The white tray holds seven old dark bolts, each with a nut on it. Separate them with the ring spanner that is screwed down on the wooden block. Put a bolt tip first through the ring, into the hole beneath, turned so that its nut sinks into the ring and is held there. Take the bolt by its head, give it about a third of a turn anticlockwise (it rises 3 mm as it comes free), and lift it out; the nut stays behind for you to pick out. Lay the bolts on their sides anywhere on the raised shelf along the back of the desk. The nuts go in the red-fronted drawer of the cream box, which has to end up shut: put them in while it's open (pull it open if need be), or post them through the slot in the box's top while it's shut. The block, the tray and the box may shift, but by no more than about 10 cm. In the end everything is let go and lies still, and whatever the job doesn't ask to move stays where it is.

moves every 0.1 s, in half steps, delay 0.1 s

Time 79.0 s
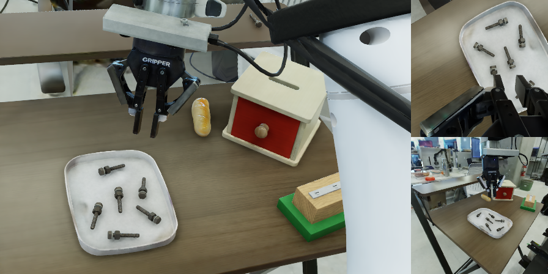C539 R499645425495593464402501517023e522526345

R445534455461492508500
R444544454459492509500
R444550449458492507500
R450546452463494507500
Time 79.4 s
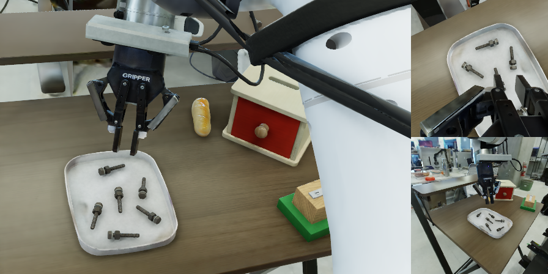C539 R492650419494585448401501513023e520536351

R459550459464494506500
R465548462468496504500
R472538470472496504500
R476536474479498503500
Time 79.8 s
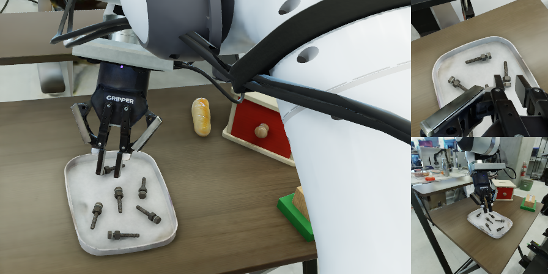C539 R487657414495577436400501510023e519547356

R480530477483500503500
R483524478486500503500
R484516477488502502500
R486512476488502502500
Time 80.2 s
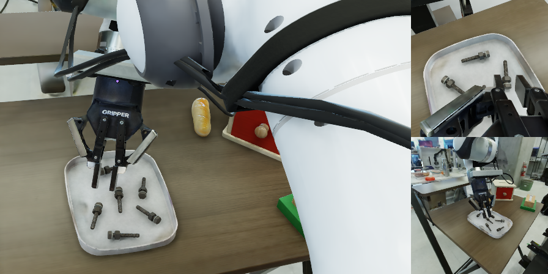C539 R486663413495574433400501508023e519555358

R486512476489502501500
R487512473489502501500
R487514473489500501500
R485512474489502501500
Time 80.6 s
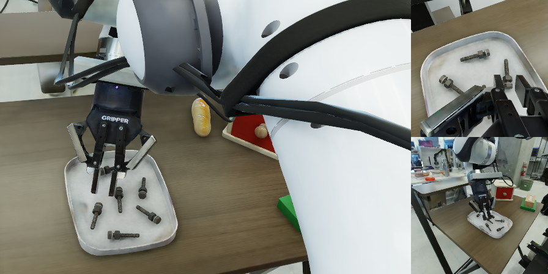C539 R486665412495573432400501509023e519556359

R487508477492502502500
R486504480492502502500
R486500480492502502500
R486500480492502502500
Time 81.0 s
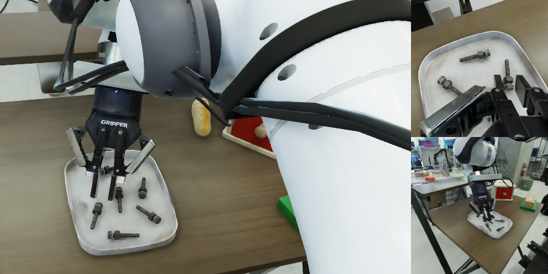C539 R486666412495573432400501508023e519557359

R486500480492502502500
R490500483492500502500
R495500487
R498500492
